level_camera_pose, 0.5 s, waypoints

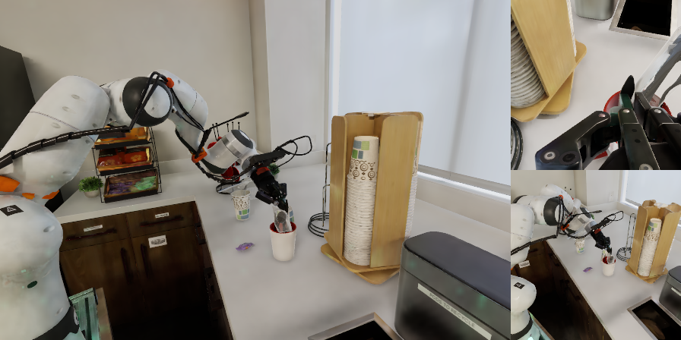R 74 351 777, 48 56 -67, -82 1 -57, 10. Camera 521, -2 27 96, 100 6 0
R519588444548556433418501443010

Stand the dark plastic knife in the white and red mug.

R518588444548556433418501442034
